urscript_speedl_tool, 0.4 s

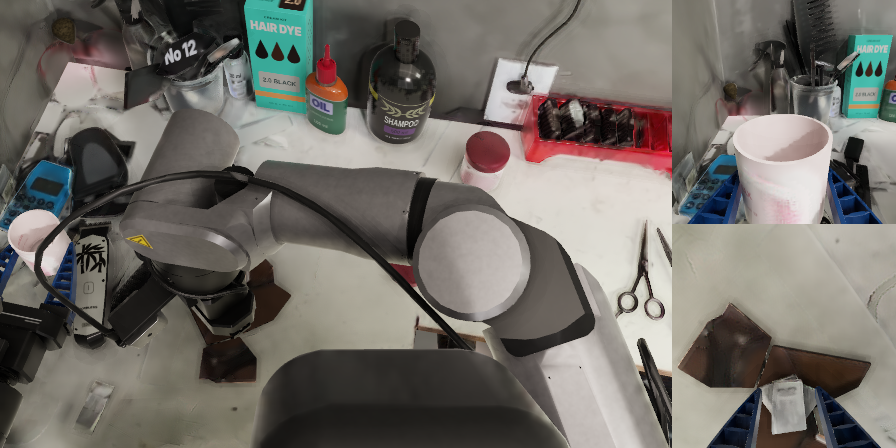R -120 829 351, 0 100 0, -66 0 75, 38. L -306 750 390, 20 0 98, 98 0 -20, 53. Camera 857, 1 87 49, 100 -1 0

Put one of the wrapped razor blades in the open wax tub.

speedl(in_tool([0.000, 0.001, 0.008, 0.00, 0.00, 0.00]), a=5) # right
rq_move(161) # right
speedl(in_tool([0.000, 0.000, 0.000, 0.00, 0.00, 0.00]), a=5) # left
rq_move(226) # left
